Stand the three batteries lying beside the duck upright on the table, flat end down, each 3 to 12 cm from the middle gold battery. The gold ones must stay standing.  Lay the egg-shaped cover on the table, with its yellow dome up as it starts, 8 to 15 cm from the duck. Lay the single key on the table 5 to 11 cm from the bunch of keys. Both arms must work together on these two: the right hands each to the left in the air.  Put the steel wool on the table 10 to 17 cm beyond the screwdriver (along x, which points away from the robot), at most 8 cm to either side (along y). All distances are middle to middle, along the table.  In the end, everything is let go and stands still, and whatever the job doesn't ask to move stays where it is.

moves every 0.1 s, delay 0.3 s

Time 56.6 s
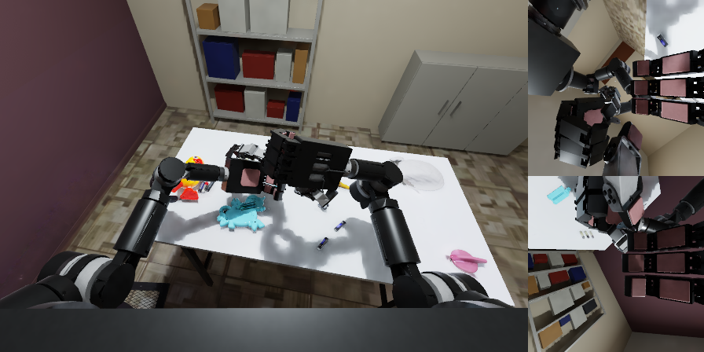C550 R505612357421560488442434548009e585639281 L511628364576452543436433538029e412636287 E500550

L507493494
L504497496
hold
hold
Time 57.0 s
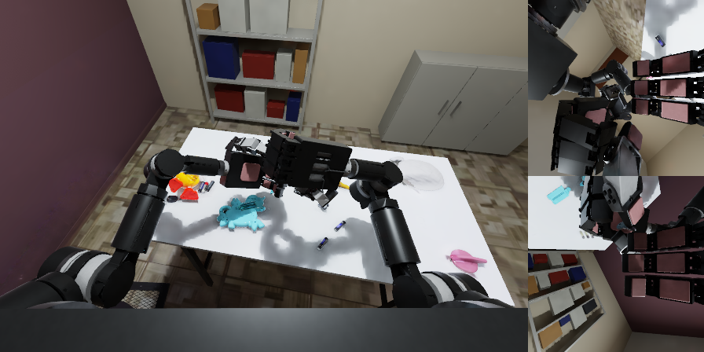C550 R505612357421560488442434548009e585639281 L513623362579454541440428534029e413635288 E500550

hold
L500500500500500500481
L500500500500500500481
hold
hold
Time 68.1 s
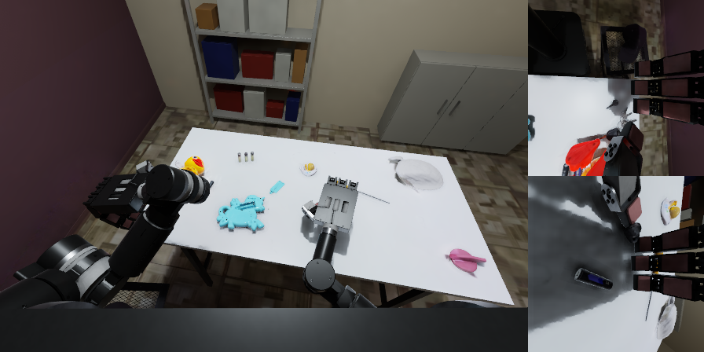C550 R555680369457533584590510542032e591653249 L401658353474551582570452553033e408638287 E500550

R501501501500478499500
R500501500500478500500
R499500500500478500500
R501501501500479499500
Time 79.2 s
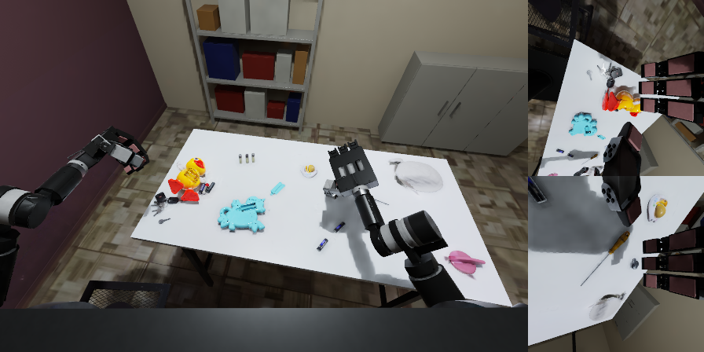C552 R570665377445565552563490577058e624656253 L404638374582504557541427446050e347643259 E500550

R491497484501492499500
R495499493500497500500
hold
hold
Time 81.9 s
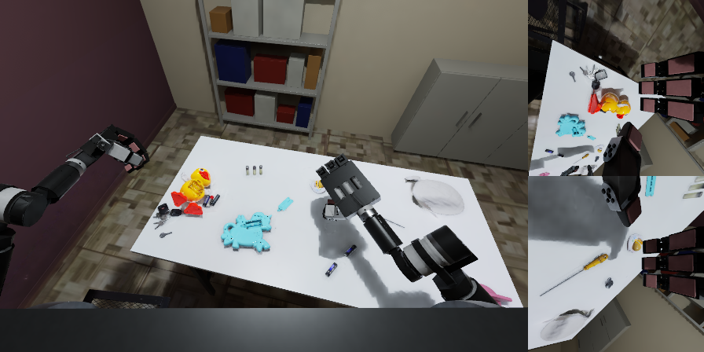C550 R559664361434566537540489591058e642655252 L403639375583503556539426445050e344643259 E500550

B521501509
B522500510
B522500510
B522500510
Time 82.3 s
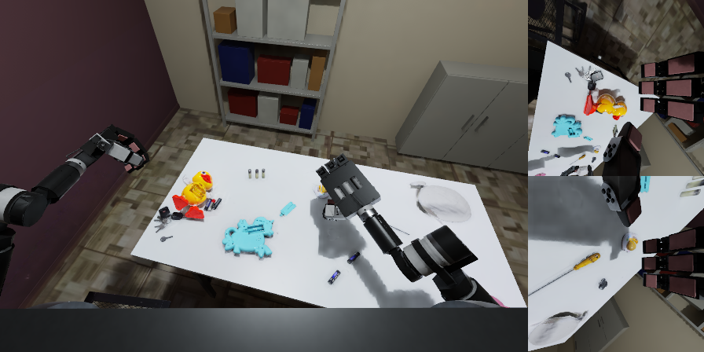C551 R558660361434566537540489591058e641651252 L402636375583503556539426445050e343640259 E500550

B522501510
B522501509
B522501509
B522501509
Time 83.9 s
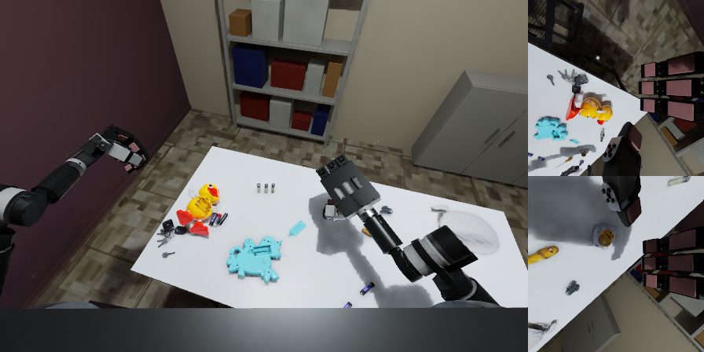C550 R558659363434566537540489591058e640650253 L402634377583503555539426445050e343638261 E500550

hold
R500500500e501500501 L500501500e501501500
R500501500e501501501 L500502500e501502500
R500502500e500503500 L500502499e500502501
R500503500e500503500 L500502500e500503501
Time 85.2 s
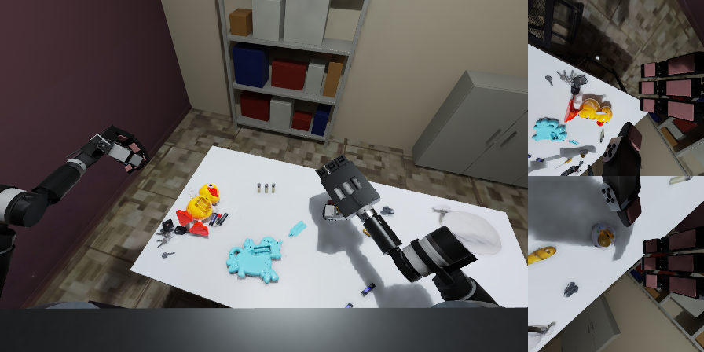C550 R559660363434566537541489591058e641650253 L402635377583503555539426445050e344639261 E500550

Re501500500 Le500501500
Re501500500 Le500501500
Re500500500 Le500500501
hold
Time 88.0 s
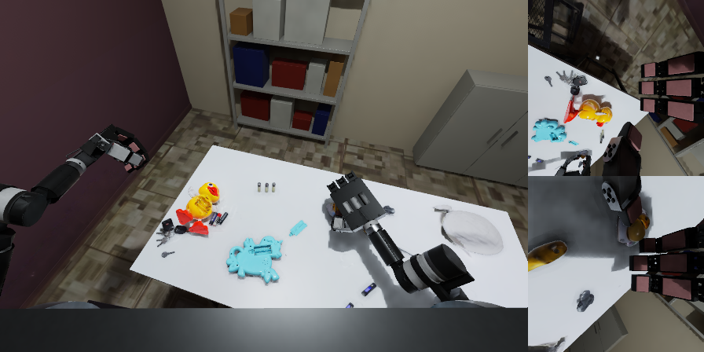C550 R570677362436565541545489589029e637652236 L402634377583503555539426445050e344639261 E500550

hold
hold
R500497500
R500493500
R500492501
R500493501
R500496500
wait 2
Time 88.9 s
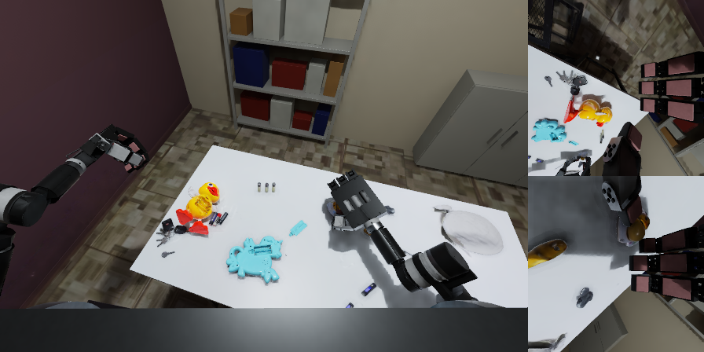C550 R570674362436565541545489589029e639652238 L402634377583503555539426445050e344639261 E500550

hold
R500489500 L512500499499498496500
R500477500 L523498498499497492500
R490469500502499500500 L540496496499496487500
R481465500504499500500 L554496494497494482500
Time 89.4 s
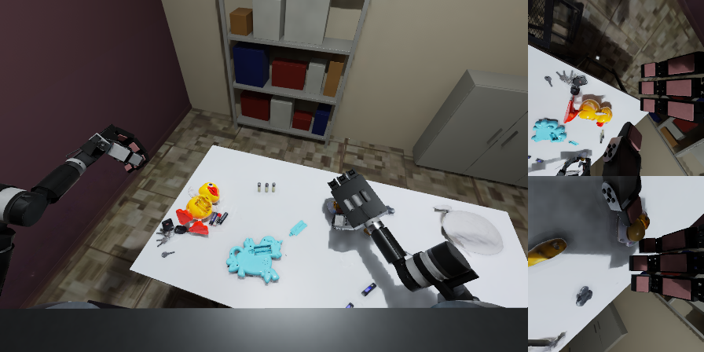C550 R570673362436565541545489589029e640652240 L403634377583502556539426445050e346639261 E500550

R464468501507498501500 L560495493497494480500
R450472501509498501500 L558494494498494481500
R446474500508498501500 L558495493497494481500
R446474500509497501500e454507504 L559496493497494480500
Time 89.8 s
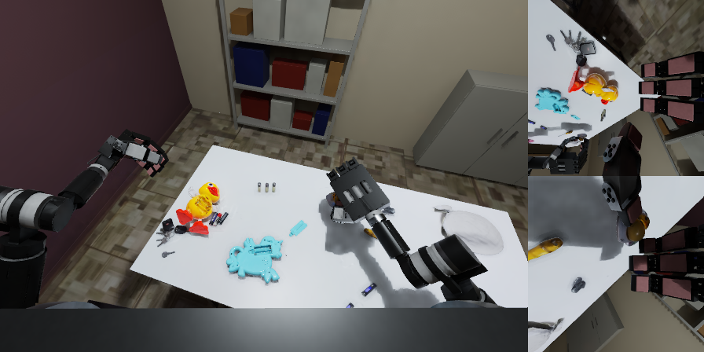C550 R564659362436564543544484588029e640651246 L422632375576485563525417450050e364646262 E500550

R446473500509497501500 L559495493497494480496
R446473500509498500500 L558496492497494481500
R446473500509498500500 L555496493497495482500
R446474499509497501500 L551496494497495484500
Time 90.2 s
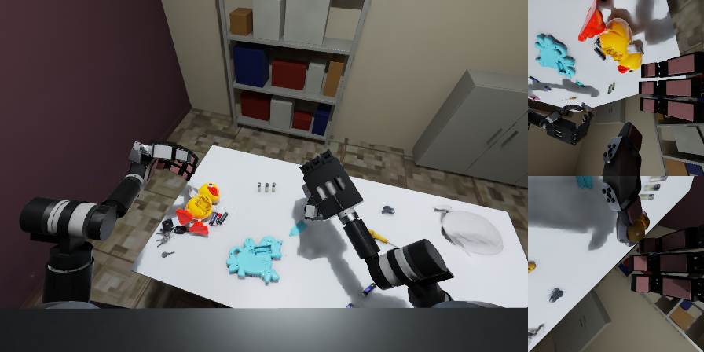C550 R541647363434557549541472587029e620655246 L447630373561466571502411455048e391651259 E500550

R446473500509497501500 L536497495498496489500
R447475500509498500500 L522499496499499494500
R449474500509498500500 L509500499e499500502
R452474500509498499500 Le492502506
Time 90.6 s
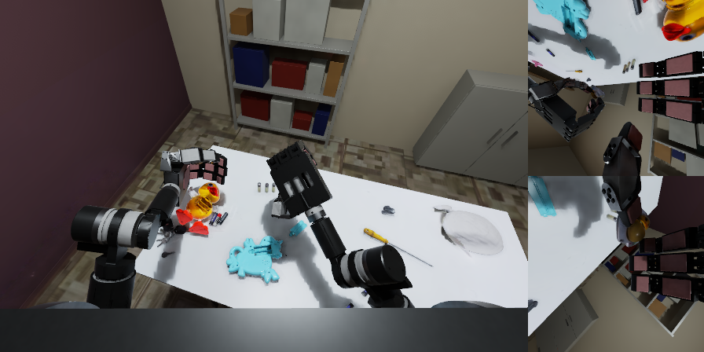C550 R517635363431548554538460583029e597654245 L469627371544455578483411458046e414650252 E500550

R467482500507498500500
R480489500504498499500e496494520
R491495501
R498498500 Le496501503
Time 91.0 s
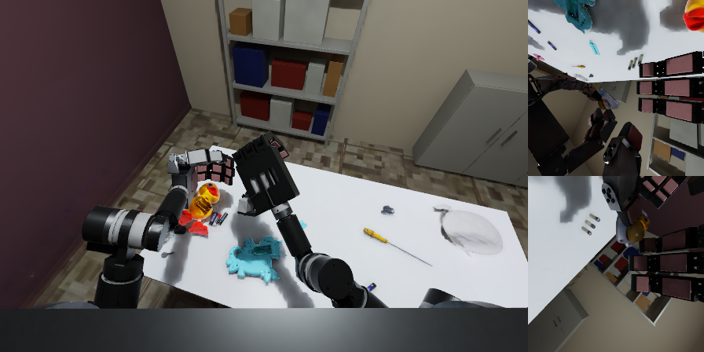C550 R497625363429541558536450579029e586650256 L473627370542454578480411459046e416650251 E500550

Le496501503
hold
hold
hold
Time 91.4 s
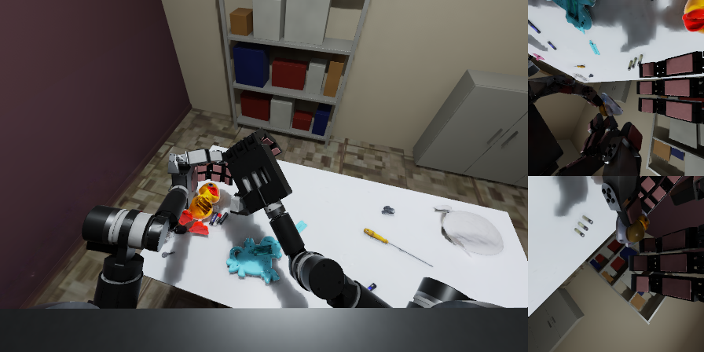C550 R493623363429540558534448578029e585649260 L473627370542454578480411459046e415650252 E500550

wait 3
L506502499
L513502498
L516502497500500499500
L518502497
L516503498e500499509
L513503499e496500512
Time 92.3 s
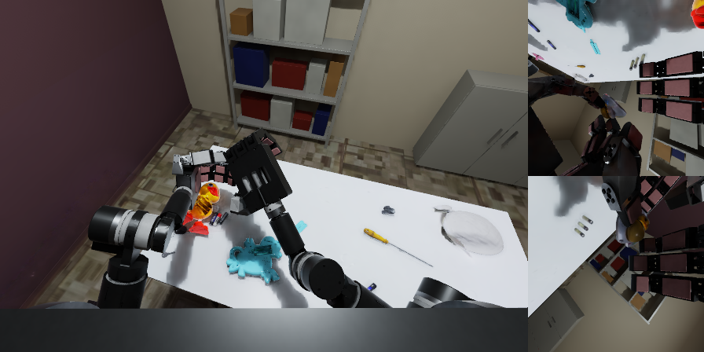C550 R493623363429540558535448578029e585649260 L476628370542454578479411459046e417649252 E500550

L510503500
L508503500
L504502500
Le496500506
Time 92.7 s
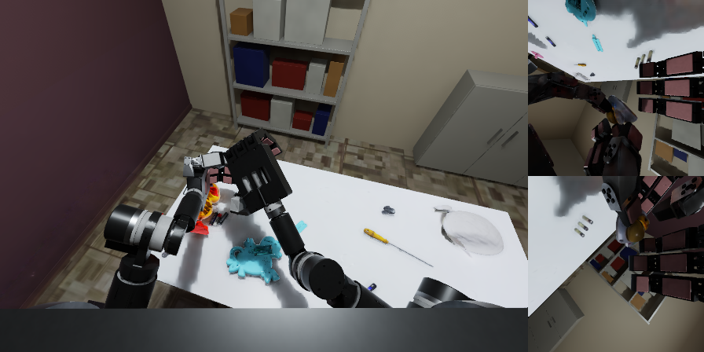C550 R493623363429540558535448578029e585649260 L483629369541453578479412458046e418649254 E500550

Le496501506
hold
hold
hold
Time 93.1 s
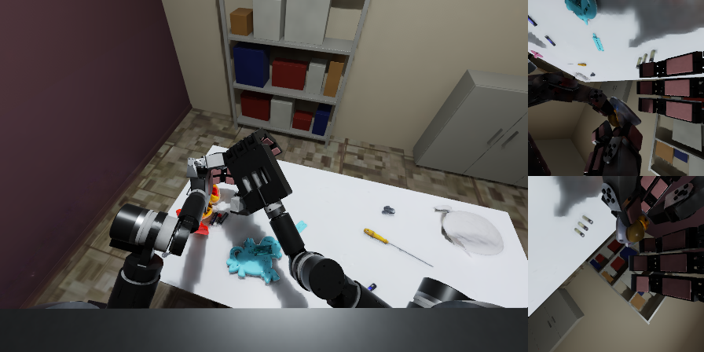C550 R493623363429540558535448578029e585649260 L484629369541453578479412459046e418649255 E500550

L500500500499500500464
L500500500499500500464
hold
hold
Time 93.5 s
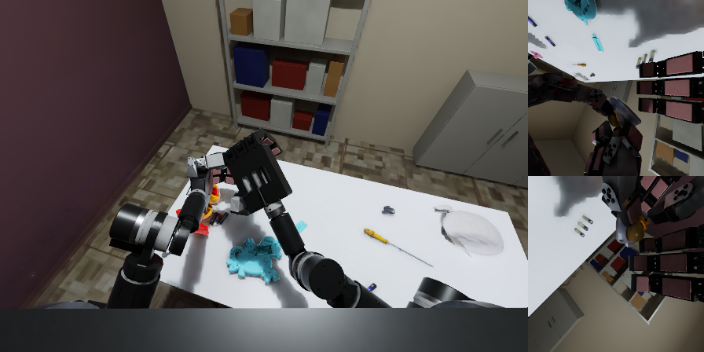C550 R493623363429540558535448578029e585649260 L485629369542454578479411459028e418649255 E500550

hold
hold
hold
hold
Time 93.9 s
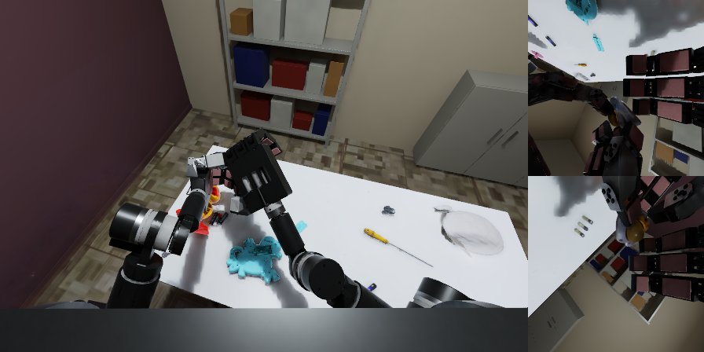C550 R493623363429540558535448578029e585649260 L485629369542454578479411459008e418648255 E500550

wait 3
R500500500500500500528
R500500500500500500528
R500498498500500500507
R500496495 Le492501507
R500493491 Le490502509
R501490489e500502493
R513491486e509506488 L495500501
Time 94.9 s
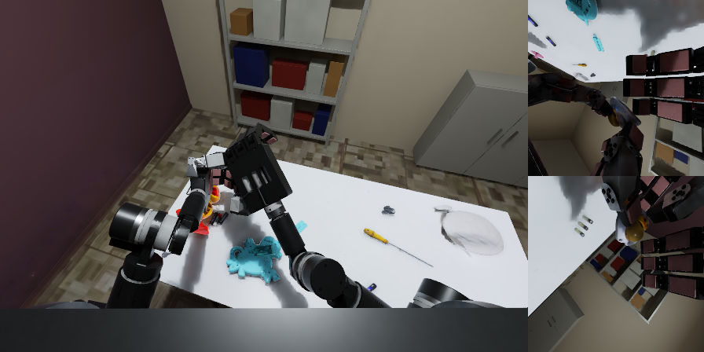C550 R493622362429540558534448578056e585649259 L485629369541454579479411459008e418648255 E500550

R524491484 L490500501
R536502486497498502500 L478499505498500502500
R544512489495495503500 L468499510495500505500e478499524
R551522494493493503494 L462497518489501511500e483488546
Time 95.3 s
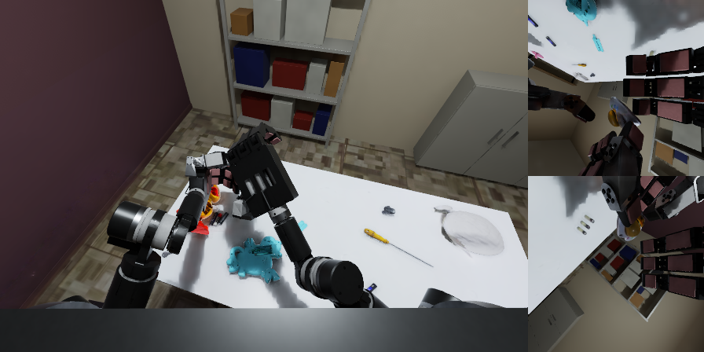C550 R497617357429540558534448578056e589651254 L483629369542454578479411459008e415648258 E500550

R554528497490491504494 L459496524483503516500
R555529497491490504500 L459495527483502516500
R556529498492491503500 L459497529484502516500
R556530498491492502495 L460507527484502516500
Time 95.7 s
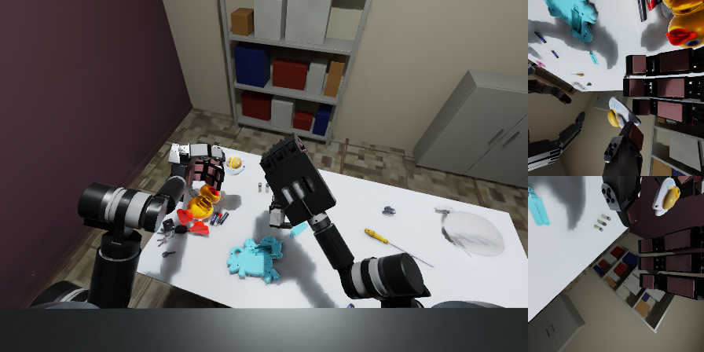C550 R516624352422542547529457586050e608654246 L469630374549473583492404473008e409645270 E500550

R555529498492491502495 L461515526484501516500
R556529498492491502500 L462526525484501516500
R557530498491491502500 L463533524485501515500
R557529498491491503495 L464538522485501515500
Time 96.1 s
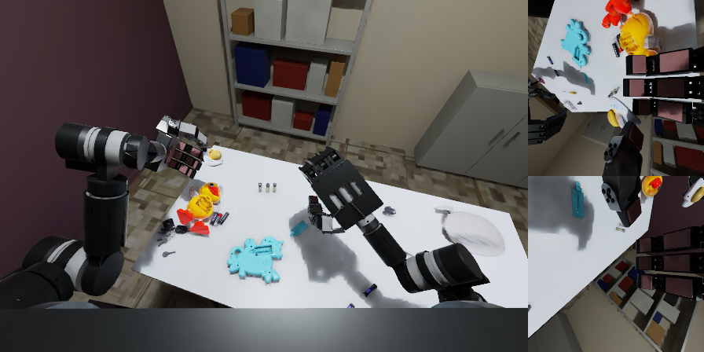C550 R539636350413542527516472595044e642650247 L451634385556510582517401500008e406631294 E500550

R557530499491492503495 L464540522486501515500
R556530498490491503500 L469538517488501513500
R556530498490491503500 L474535512490500510500
R552527499492492502500 L484532503494499506500
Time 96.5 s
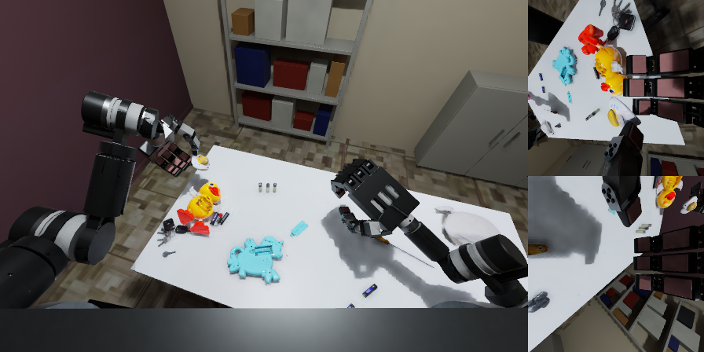C550 R563648349408539508502486599039e661642238 L436651395553542574540411522009e402621305 E500550

R548524499493492502500 L492528496497499504500
R533517500495495502500 L495526493
R520510501497498501500 L498522492
R509505499 L497515495
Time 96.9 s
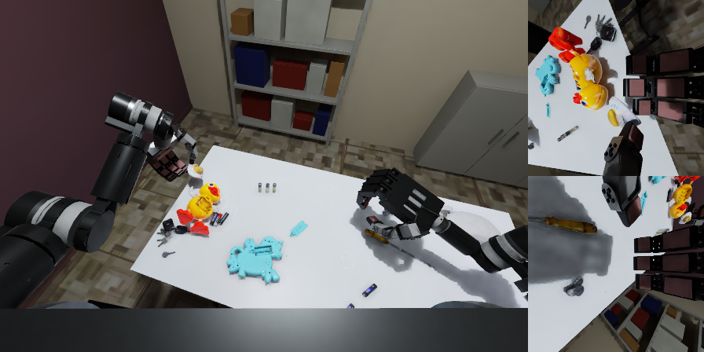C550 R586661347407534488488500599039e671635237 L429667397548558566552420532009e403616309 E500550

R502501501 L495508499
L495502502
L495499502
L495498502
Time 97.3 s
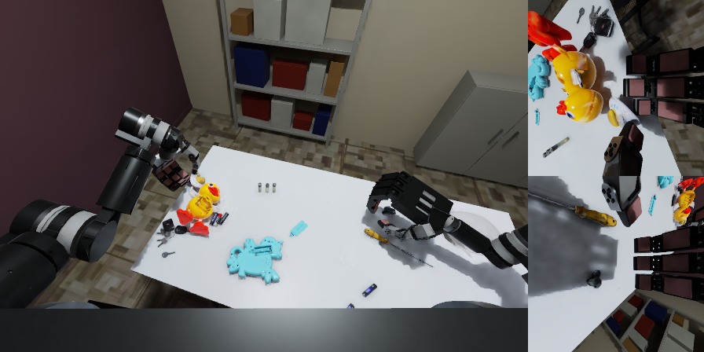C550 R593665347407532483484504599039e673633239 L430676394548559565552421533008e403620306 E500550

L495497502
L495497502
L497499502
L498499501
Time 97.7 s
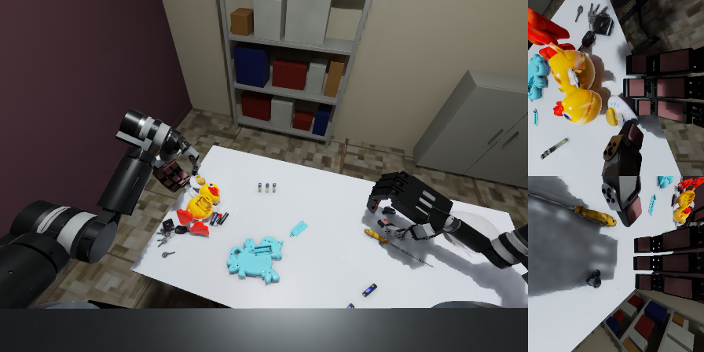C550 R593664347407532483484504599039e673633239 L430677394548559565552421533008e403620306 E500550

hold
hold
hold
hold
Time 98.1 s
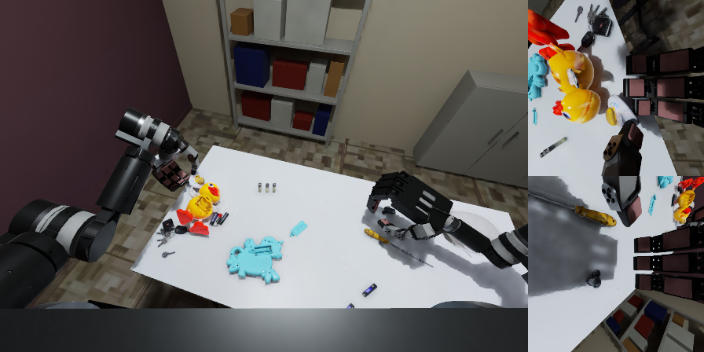C550 R593664347407532483484504599039e673633239 L429677395547559566552421533008e403620306 E500550

L497498501500500500528
L495496502500500500528
L493494503500500500507
L491494503
L487494504
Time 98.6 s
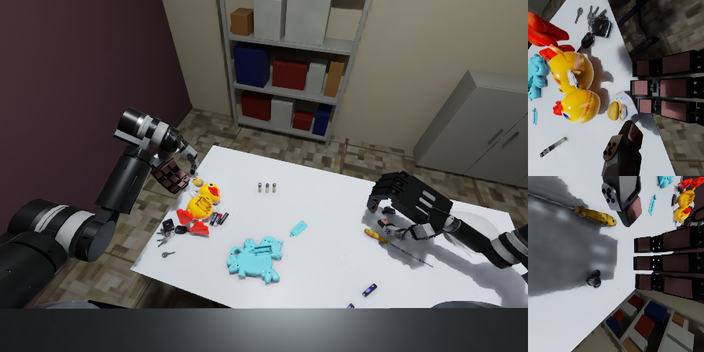C550 R593664347407532483484504599039e673633239 L428676395547559566553422533033e402620306 E500550

L485494505
L487489505
L489484505
L494473502
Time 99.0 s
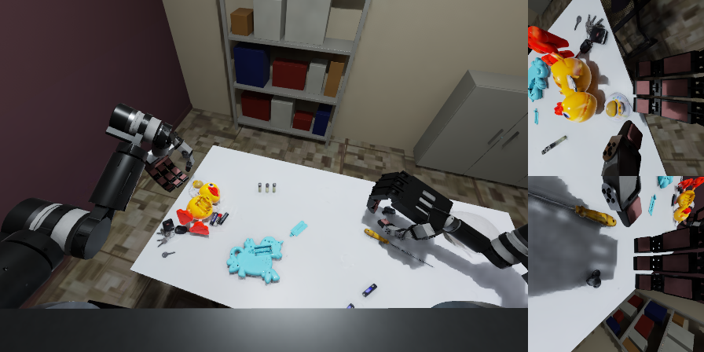C550 R593664347407532483484504599039e673633239 L423673396547559566553422533036e400619307 E500550

L498464500
L509462492503505499506
L518461483505510499506
L526465474507513499506
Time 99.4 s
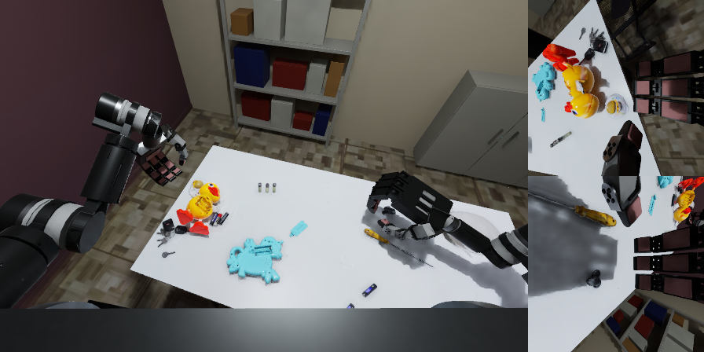C550 R593664347407532483484504599039e673633239 L419664397547559566553422533036e397617309 E500550

L533466468508516498506
L534468465508518499507
L535468466508518499507
L535474466508518498507
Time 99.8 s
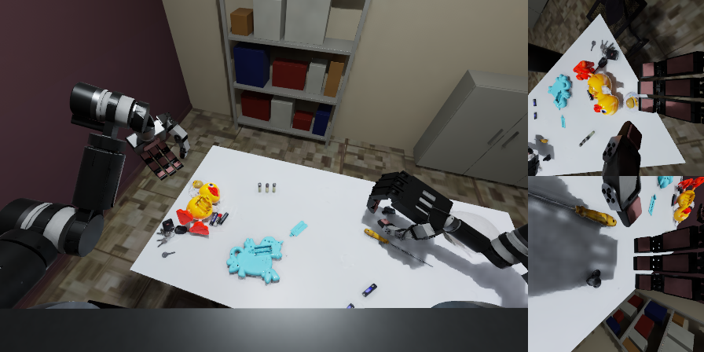C550 R593664347407532483484504599039e673633239 L429646388559553561556419517047e396619308 E500550

L535480465508518498506
L535489465508518499506
L536496465508518499506
L536505464508518498507e504523475
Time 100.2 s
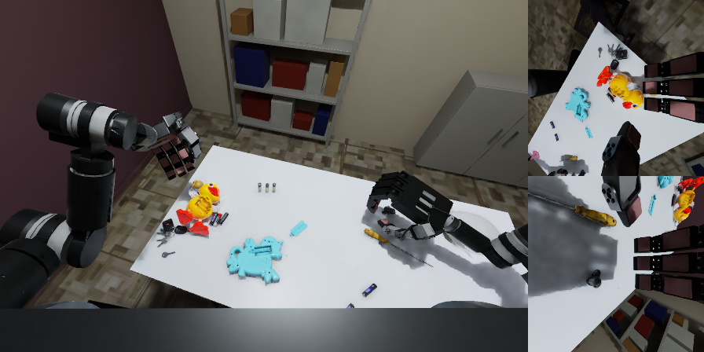C550 R593664347407532483484504599039e673633239 L444633373576545548555417490059e397625303 E500550

L536512464508518498506e500526471
L536523462507518499507
L535529462508519499506
L535532462508519499500
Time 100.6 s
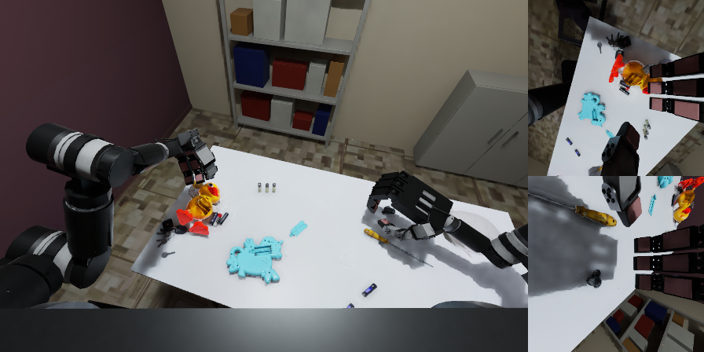C550 R593664347407532483484504599039e673633239 L460633357588538530547419465071e398633294 E500550

L535533463507519499500
L529535469506515500500
L522537476505511500500
L510521487502506500500
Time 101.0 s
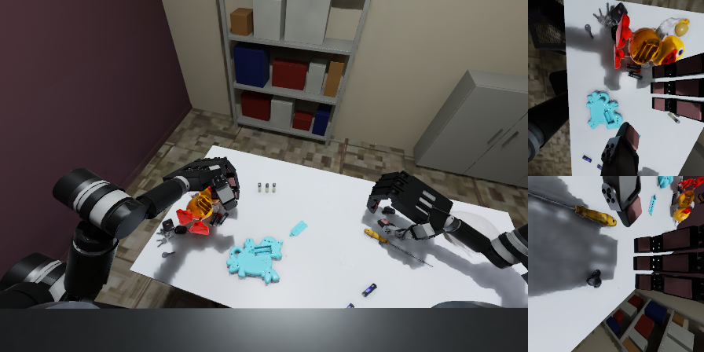C550 R593664347407532483484504599039e673633239 L477644341594534507531425442076e393644280 E500550

L500506497
hold
hold
L490505501502498501500
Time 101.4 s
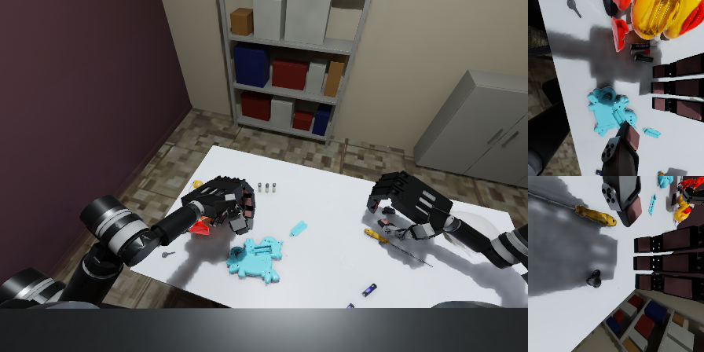C550 R593664347407532483484504599039e673633239 L484655332594534496523428435076e387649271 E500550

L480510502503497503500
L482520502502498503500
L487526503
L493522501
L497515500
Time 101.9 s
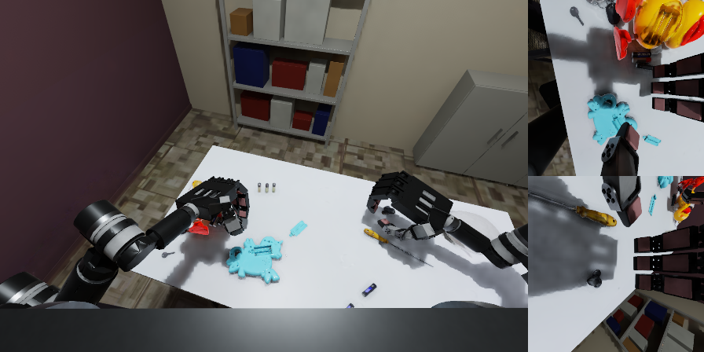C550 R593664347407532483484504599039e673633239 L479658333593536500526430433076e383649269 E500550

L499510500
L500509500
L508504501500494497500
L516499503499488494500
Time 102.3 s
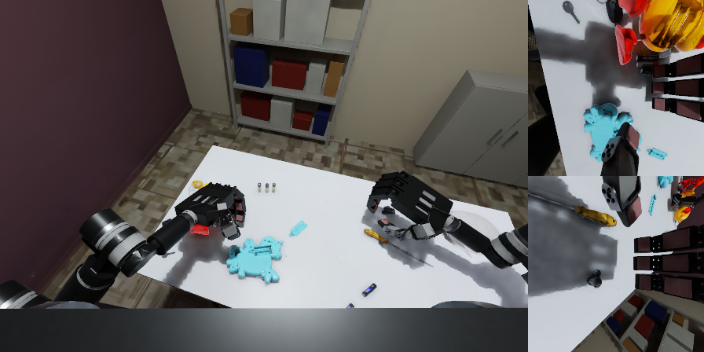C550 R593664347407532483484504599039e673633239 L477666334593536500527431433076e379651264 E500550

L525496504498486492500
L530496506499484491500
L537497510500485492500
L542497513500487492500
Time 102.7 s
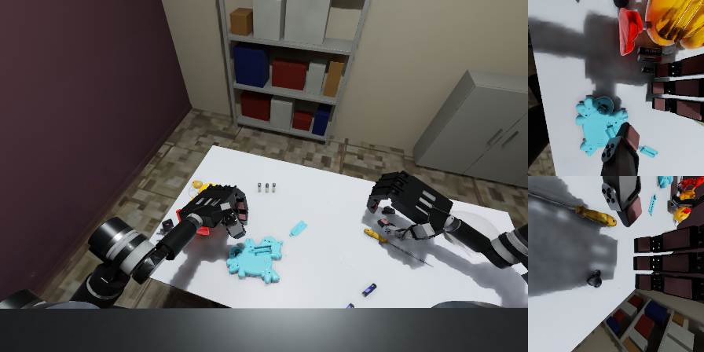C550 R593664347407532483484504599039e673633239 L482667336595530512531429437076e388653258 E500550

L545496515501489492500
L547497516501491493500
L549498512501497494500
L549498508501502496500
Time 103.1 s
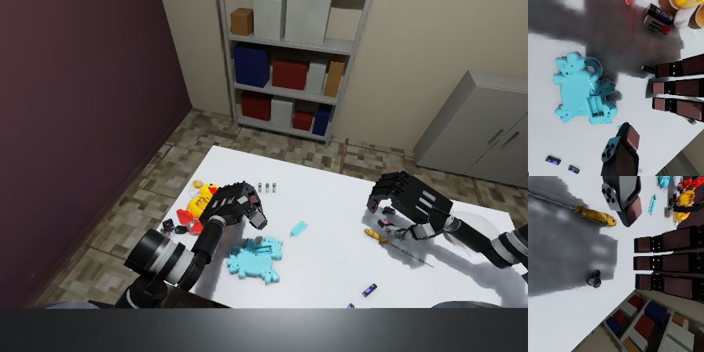C550 R593664347407532483484504599039e673633239 L498665342592517534535424445076e410652251 E500550

L548498504501508498500
L550499501501515499500e505489536
L547500499501518500500e498489542
L543499498502519500500
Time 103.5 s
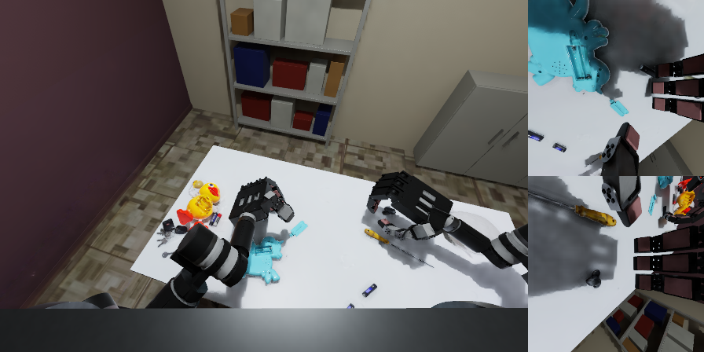C550 R593664347407532483484504599039e673633239 L519665347593509536529422445076e425646255 E500550

L540499492502521499500
L536499489501522500500
L531500482501521501500
L529499473501521500500
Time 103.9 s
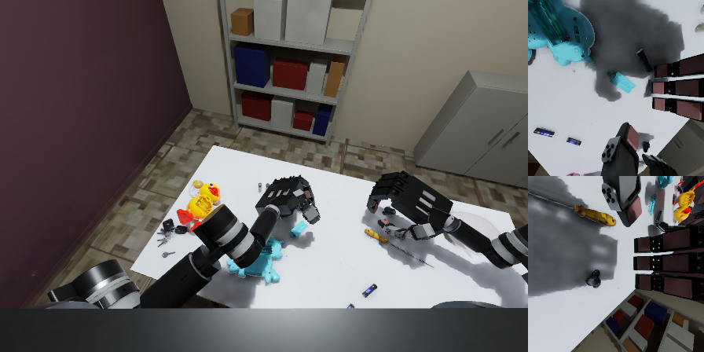C550 R593664347407532483484504599039e673633239 L540665345599508508511423437076e426641270 E500550

L520500475500515499500
L512500481500510500500
L506501489500505500500
hold
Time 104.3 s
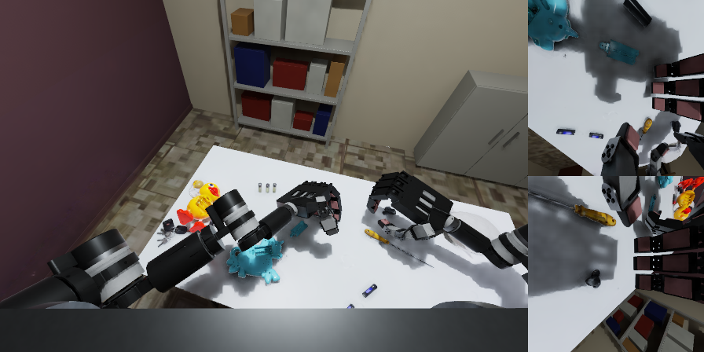C550 R593664347407532483484504599039e673633239 L554664335597508476490424436076e425634283 E500550

hold
hold
hold
L500491500
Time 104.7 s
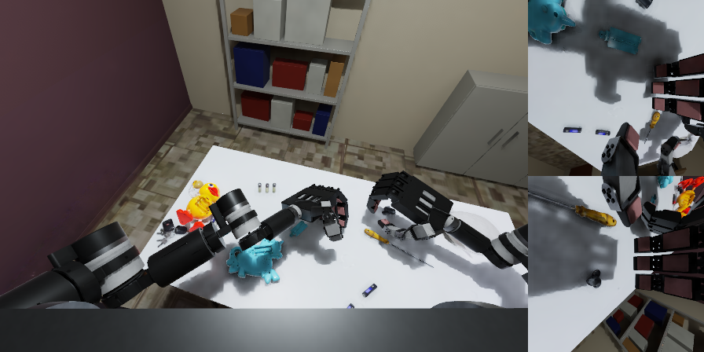C550 R593664347407532483484504599039e673633239 L556665331595508470486424437076e424632287 E500550

L500481500
L493465510497498503500
L486452519493496506500
L481450527490494508500
L477453532488492510500
L478469525493489507500
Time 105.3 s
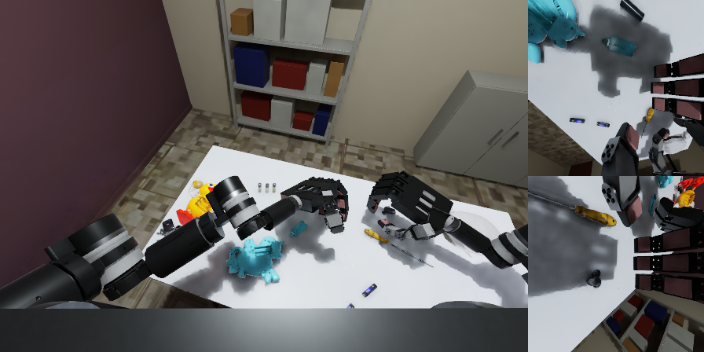C550 R593664347407532483484504599039e673633239 L554653334595510472491420440076e425628291 E500550

L481485517499487505500
L482510506506483502500
L484527497512480498500e493532478
L487539491512484499500e494534472
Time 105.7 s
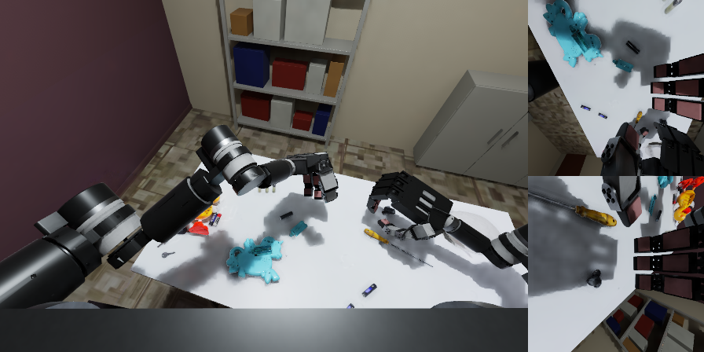C550 R593664347407532483484504599039e673633239 L544638345597519484509413451076e428616301 E500550

L489543492511487500500
L495525493504493499500
L499507496
hold
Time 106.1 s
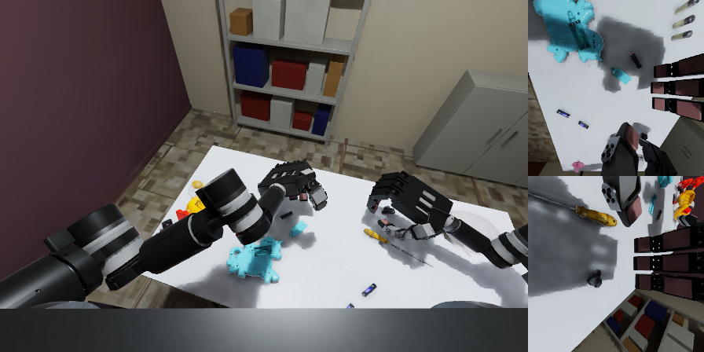C550 R593664347407532483484504599039e673633239 L537649345597517515522421442076e426626293 E500550

hold
L493503495501508501500
L485505490503515502500
L475509488504520503500
L470511484504526503500e440509512
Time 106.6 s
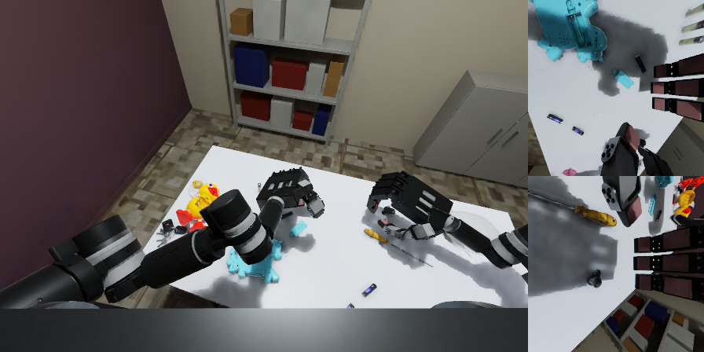C550 R593664347407532483484504599039e673633239 L536653343597517515523423441076e424630290 E500550

L475517490503520502500e454511501
L483523494501512501500
L492520497500505501500
L497515501e500512485
